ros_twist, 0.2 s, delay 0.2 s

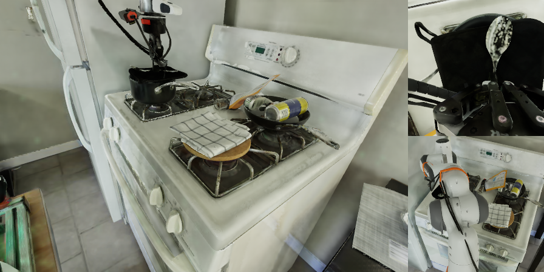R 556 327 147, -4 0 -100, 26 97 -1, 5. Camera 215 -348 332, 56 64 -53, 77 -63 5

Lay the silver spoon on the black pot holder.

twist: {linear: {x: 0.000, y: 0.000, z: 0.000}, angular: {x: 0.00, y: -0.01, z: 0.00}}
gripper: {position: 0.027}
